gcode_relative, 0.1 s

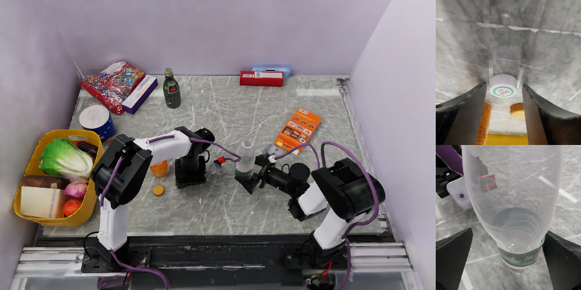R 272 -94 86, 57 82 -9, 82 -57 -7, 86. L 266 124 13, -1 2 -100, -100 -9 1, 48. Camera -185 19 961, 53 -2 -85, -2 -100 2

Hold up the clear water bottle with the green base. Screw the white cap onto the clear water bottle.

T2 G91 G1 X0.0 Y0.0 Z0.0 A0.0 B0.0 C0.0 S47.1
